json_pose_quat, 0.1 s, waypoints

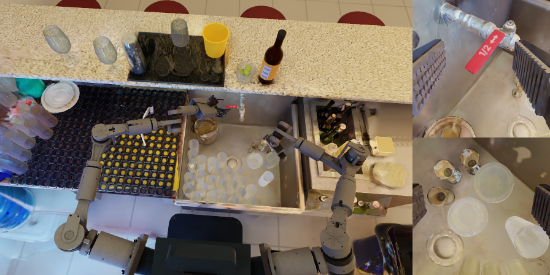R 540 -352 300, 25 -24 -94, -76 -65 -4, 78. L 668 -56 506, 48 -67 -57, -81 -58 -1, 52. Camera 20 -3 1602, 39 2 -92, 7 -100 1
{"right": {"position": [0.540, -0.352, 0.300], "rotation": [0.056, 0.892, -0.415, 0.169], "gripper": 0.078}, "left": {"position": [0.668, -0.056, 0.506], "rotation": [0.210, 0.786, -0.407, 0.415], "gripper": 0.052}}

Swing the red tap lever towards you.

{"right": {"position": [0.540, -0.348, 0.300], "rotation": [0.062, 0.891, -0.418, 0.166], "gripper": 0.080}, "left": {"position": [0.680, -0.072, 0.476], "rotation": [0.212, 0.786, -0.407, 0.414], "gripper": 0.054}}
